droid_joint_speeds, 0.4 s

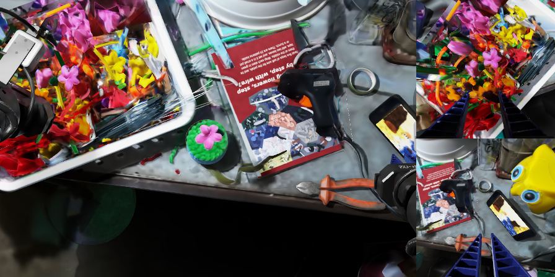R joints -13 -45 34 -133 -16 79 -46, 346 -173 166, 56 12 -82, 20 -98 0, 17. L joints 0 66 -4 -108 59 63 91, 358 397 158, 39 -9 -92, -34 -94 -6, 47. Camera 178 100 1062, 17 3 -98, 15 -99 0

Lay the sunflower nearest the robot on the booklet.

[0.00, 0.00, 0.00, 0.00, 0.00, 0.00, 0.00, 0.83, -0.76, -0.51, -0.54, -0.05, -0.63, 0.50, -0.65, 0.57]
